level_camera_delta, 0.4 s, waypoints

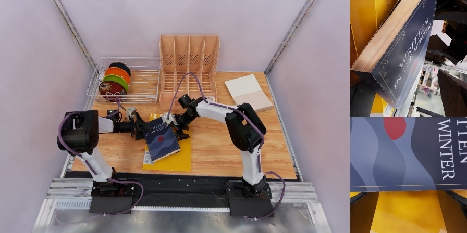R -13 815 382, -68 68 -29, -36 4 93, 84. L -147 799 383, 92 32 23, 31 -95 8, 78. Camera 855, -1 86 51, 100 1 0

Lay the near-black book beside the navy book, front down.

R500512501497500498501 L492503498498500502501
